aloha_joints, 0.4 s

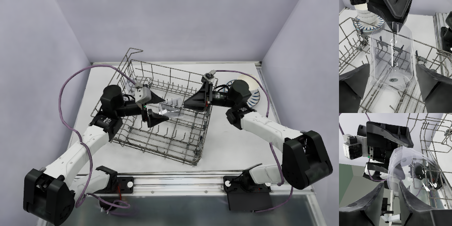R joints 22 81 44 41 -60 85, 255 -25 299, 14 99 4, 14 2 -99, 26. L joints -21 63 42 12 58 8, 241 62 277, 18 -98 -7, -98 -18 0, 73. Camera -111 43 856, 50 0 -87, -1 -100 0
[-0.365, 1.101, 0.740, 0.215, 1.020, 0.133, 0.82, 0.380, 1.410, 0.774, 0.713, -1.046, 1.489, 0.29]

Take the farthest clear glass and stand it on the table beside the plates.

[-0.365, 1.101, 0.740, 0.212, 1.020, 0.133, 0.37, 0.447, 1.462, 0.832, 0.719, -0.996, 1.472, 0.29]
